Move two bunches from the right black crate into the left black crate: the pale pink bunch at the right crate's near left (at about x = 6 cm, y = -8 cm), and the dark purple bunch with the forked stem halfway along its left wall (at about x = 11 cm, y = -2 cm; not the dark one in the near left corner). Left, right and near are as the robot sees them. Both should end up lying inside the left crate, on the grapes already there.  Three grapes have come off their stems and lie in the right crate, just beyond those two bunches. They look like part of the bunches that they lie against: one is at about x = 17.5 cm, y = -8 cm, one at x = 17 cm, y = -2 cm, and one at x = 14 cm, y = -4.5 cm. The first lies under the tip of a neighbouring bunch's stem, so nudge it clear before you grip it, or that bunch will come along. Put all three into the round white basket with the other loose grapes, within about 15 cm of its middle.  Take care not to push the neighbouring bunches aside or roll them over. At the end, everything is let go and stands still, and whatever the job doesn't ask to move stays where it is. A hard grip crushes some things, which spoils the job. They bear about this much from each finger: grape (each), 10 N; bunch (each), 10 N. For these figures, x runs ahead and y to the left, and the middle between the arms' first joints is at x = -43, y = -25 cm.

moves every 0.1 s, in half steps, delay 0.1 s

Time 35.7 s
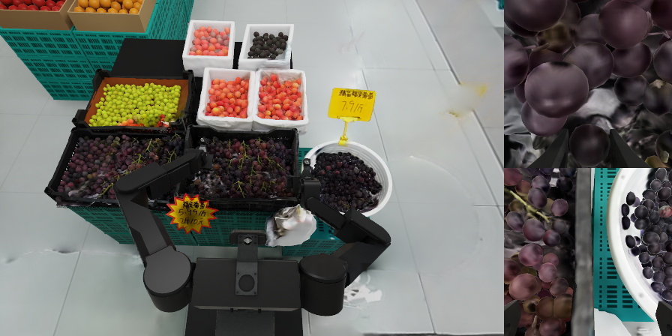C560 R560765385501583555600500497099e618739318 L452788419511595531599492487028e401711352

L500498500500500500495
L500498500500500500495
L501498502500500500495
L499498503500500500495
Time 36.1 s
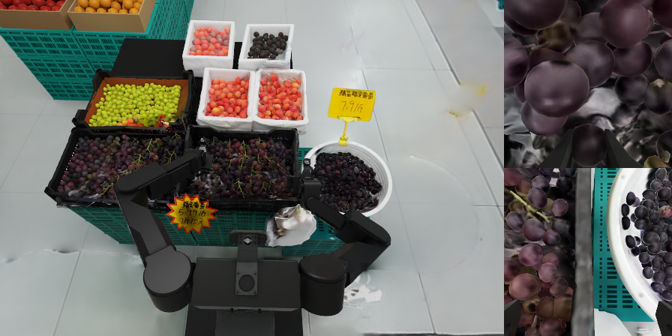C560 R560765385501583555600500497099e618739318 L452788419511595530599492487022e401711352

L498498501500500500495
L500498500500500500495
L501498502500500500508
hold
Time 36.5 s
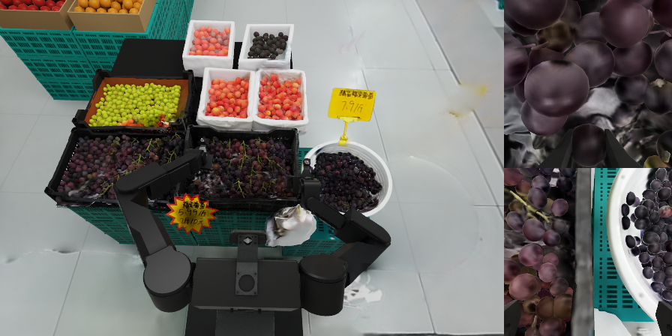C560 R560765385501583555600500497099e618739318 L452788419511595530599492487022e401711352

hold
hold
R495478503498494510495 L497480495
R492458506498490519495 L497462488
R499438512501490521495 L494432483
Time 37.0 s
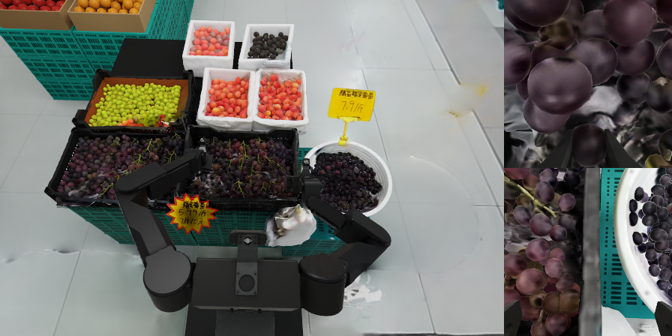C560 R558763386493585553600507501094e619738318 L451787418510595529599493488022e400709351

R498432510501490521495e529452495 L491408482
R499438512504492518495e527448500 L499402483507506497500
R506442513506492508495 L507408481510510493500
R496464502499490512495 L511414477510510493500e465474473
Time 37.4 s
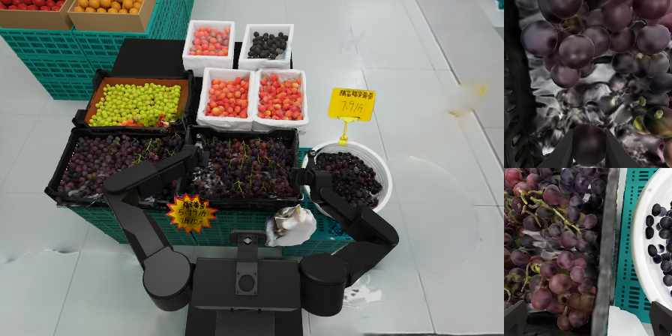C560 R557752387479583552598520509088e622732317 L450772414511594531599493485022e394702348

R497474504500496509495 L507436486506506495500e474484479
R501464506500496513495e514474498 L520432491517514490500
R495454507498490519495e516468497 L532424487524524486500
R507438519502492519495 L534418484530528484500
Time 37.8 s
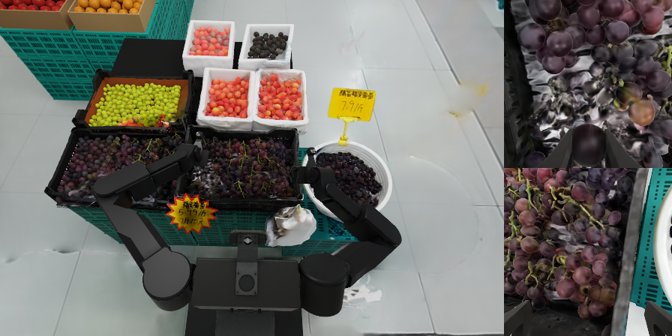C560 R554748386467582548595529515081e623731317 L453763410518592534597489478022e390700344

R500446518500492522495 L533426491531528485500
R493452517500492522495 L538442491528530484500
R485454514498492523495e501486506 L538450491528528484500
R479454517498490523495e499486512 L534456493526526485500
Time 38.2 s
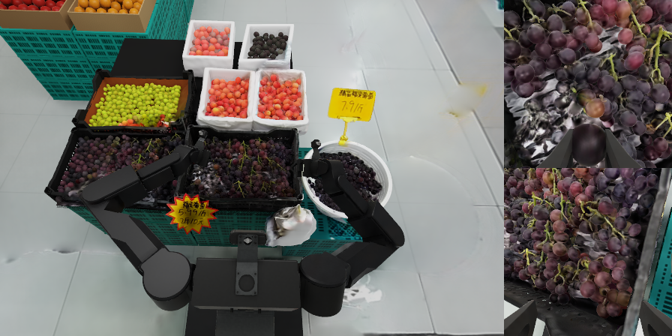C560 R552738388452576544588543522074e625728316 L460751408536581545588485455022e384698339

R485456516501490520495 L534464488524526486500
R482468513498492523495 L532472489524526486500
R474466515499490525495 L532472487524526484500e485522483
R468472513496488524495e487506515 L530470488524526484500e489522485
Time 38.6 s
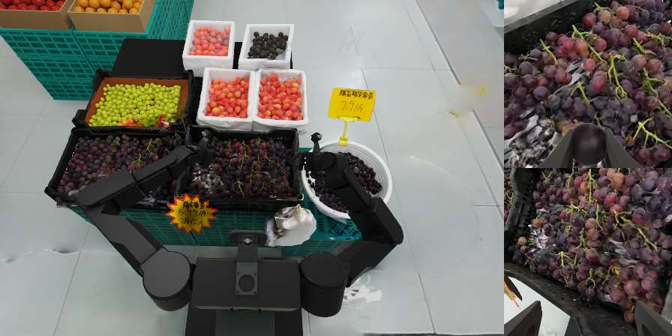C560 R547730390437568539578556529067e624728318 L468743407554568550576487436022e382699336

R470476512496490524495e489504514 L531470490524526484500
R474474515500492522495 L528470493524524486500
R464474513499490525495 L527470496524522486500
R461476512497490526495 L524472500522522485500
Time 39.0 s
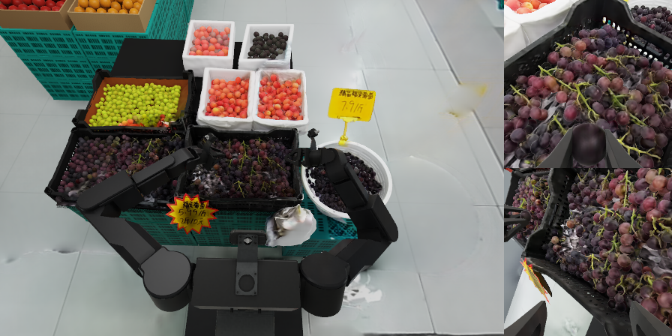C560 R541725391424557532565568534060e621730321 L477736403571552547559493419022e381702335

R463482511496490524495 L525472501522524485500
R461488512496490524495 L526472503524522486500
R460490513497490526495 L534472502524522484500
R459490511497490526495 L537472498522526485500
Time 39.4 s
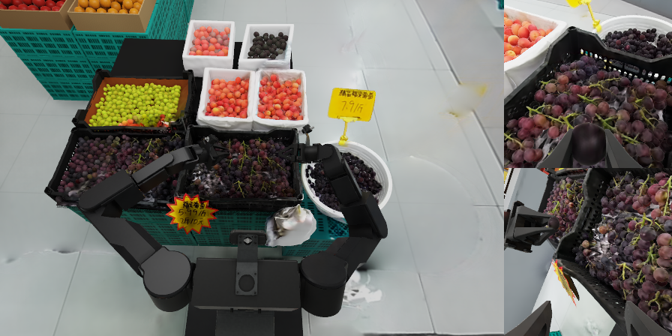C560 R533720392414544525550577538052e615735325 L483730401584537540542503409022e381703336

R459492511497490526495e468526517 L533472500522526485500
R458492509497488526495e467526518 L531470505524522484500
R459496511495490522495 L533468504524522484500
R454496511494490525495 L536470501522524485500
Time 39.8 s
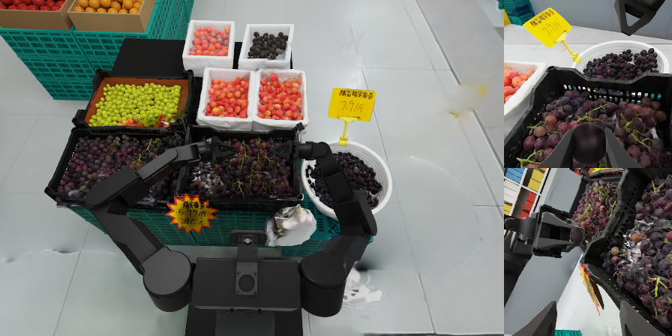C560 R524717393406529517534584542045e609740329 L490724399594522527524516404022e385704339

R456492510497488526500 L534470502522524485500e533522527
R476496509496494515500 L520480508514512491500e521518516
R480500509495496513500 L516480510511510490500
R479494508496494515500e462530509 L518484500513514489500
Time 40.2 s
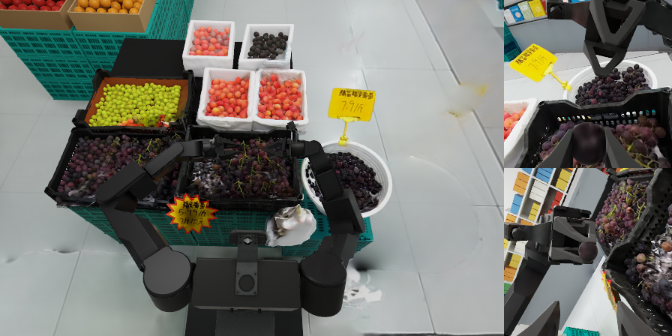C560 R517715394402517510519588543041e602745332 L496719397598512514510528405022e390706344

R473496508495494518500e452534512 L522478505513514489500
R479500508497496512500 L515486504508508494500
R490504507497498508500 L509486509508504494500
R493500508497498508500 L507482505510506493500
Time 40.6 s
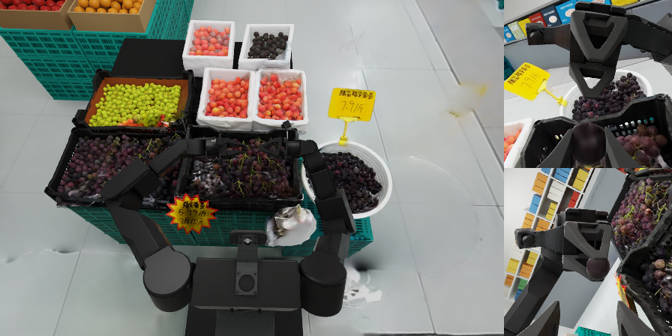C560 R512714395400508506510590543041e596749334 L499717396600507506504534406022e393707347

R486500507497498508500 L513482505508508494500
R484500503497496508500 L514482502508508494500
R486500502498496510500 L512480506508508494500
R487500506496496511500e470520503 L512478506510508493500
